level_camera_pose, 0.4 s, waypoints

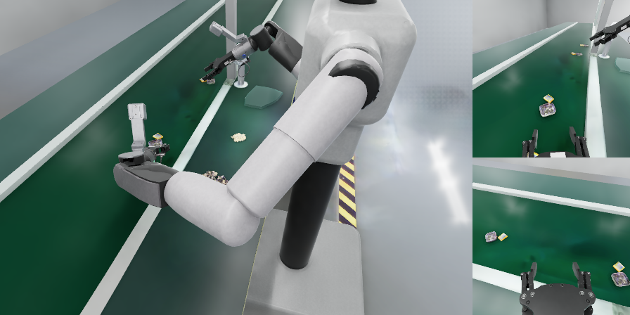R -120 523 1082, -82 57 2, 2 -1 100, 70. L -273 611 720, -11 49 87, 99 -1 13, 64. Camera 663, 0 67 74, 100 0 0
R470631520418557502502499600070 L432653430489549587599499513064

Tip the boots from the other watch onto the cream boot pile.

L437649399509557582599500489064
